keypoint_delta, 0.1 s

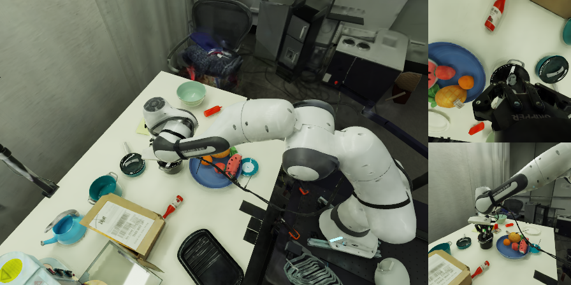R -201 848 496, -4 100 1, -100 -5 6, 38. Camera 955, 0 83 56, 100 0 0

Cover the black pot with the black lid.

R498500501507501500498501501
